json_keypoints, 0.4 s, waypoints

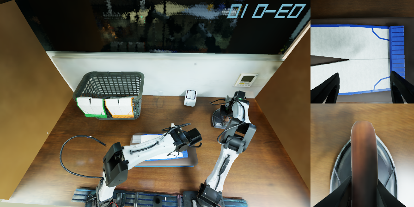R 505 -501 79, 41 -8 -91, -18 -98 1, 29. L 241 -107 153, 42 2 -91, 0 -100 -2, 67. Camera -63 -19 862, 65 2 -76, 1 -100 -2
{"right": {"points": [456.1, -490.8, 188.2, 509.9, -476.5, 79.1, 501.0, -524.5, 79.4]}, "left": {"points": [191.2, -109.0, 262.2, 241.0, -150.6, 152.3, 241.3, -63.8, 153.9]}}

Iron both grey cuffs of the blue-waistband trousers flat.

{"right": {"points": [456.7, -492.0, 185.1, 514.5, -493.2, 79.5, 510.5, -512.8, 79.4]}, "left": {"points": [185.6, -142.7, 257.7, 238.6, -182.5, 148.6, 236.4, -95.7, 150.5]}}
